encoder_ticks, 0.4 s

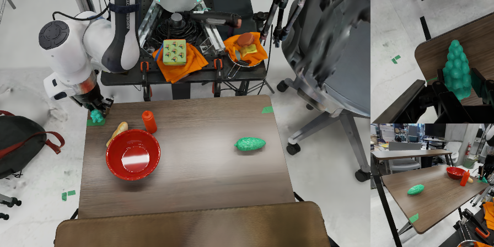R joints -15 32 -12 -126 14 156 -20, 479 -258 38, -1 0 -100, 32 95 0, 40. Camera 915 12 816, -45 1 -89, 1 100 1
1876,2410,1916,618,2212,3825,1822,40

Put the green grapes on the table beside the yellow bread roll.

1871,2429,1923,624,2222,3838,1825,0
